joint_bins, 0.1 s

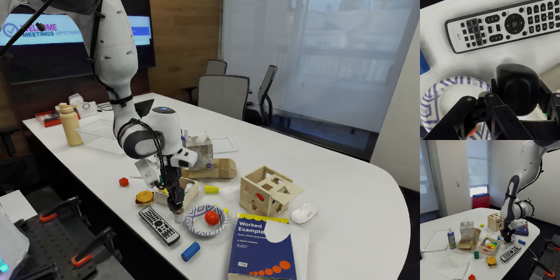R joints -5 37 -2 -137 13 175 -1, 465 -79 100, 1 0 -100, 35 94 0, 46. Camera 34 -595 659, 70 57 -43, 63 -78 -1

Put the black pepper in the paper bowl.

122 131 128 134 126 124 123 15
